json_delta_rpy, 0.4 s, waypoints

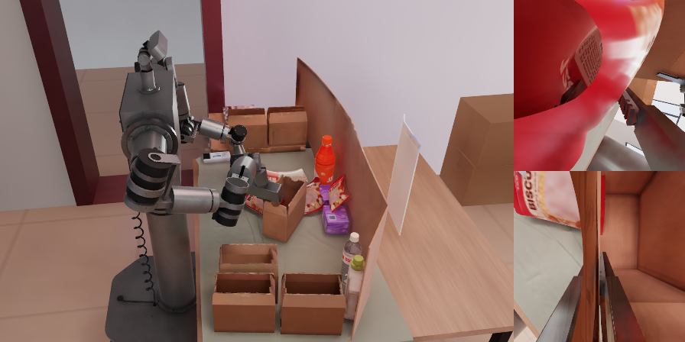R 411 3 140, 19 28 -94, 83 -56 0, 4. L 383 208 49, 19 -86 -47, 11 -46 88, 32. Camera 154 -1491 1347, 12 82 -56, 99 -14 0

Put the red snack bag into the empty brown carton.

{"right": {"grip": 0.00}, "left": {"position": {"x": -2.3, "y": 5.0, "z": 15.0}, "rotation": {"roll": 1.9, "pitch": -1.2, "yaw": -3.1}, "grip": 0.00}}
